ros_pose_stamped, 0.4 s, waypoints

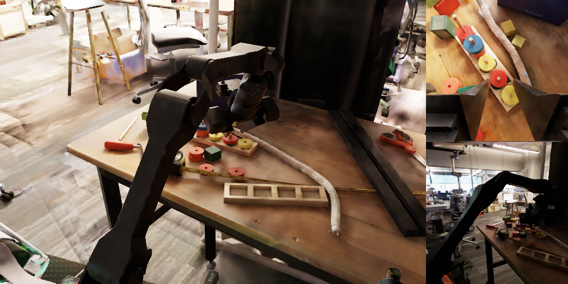R 509 20 46, 29 38 -88, 79 -61 0, 43. Camera -299 -334 519, 77 40 -50, 46 -89 0
pose: {position: {x: 0.5088, y: 0.0204, z: 0.0458}, orientation: {x: -0.871, y: -0.425, z: -0.220, w: 0.108}}
gripper: {position: 0.0431}

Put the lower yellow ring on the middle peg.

pose: {position: {x: 0.5074, y: -0.0127, z: 0.0412}, orientation: {x: -0.870, y: -0.428, z: -0.219, w: 0.108}}
gripper: {position: 0.0427}
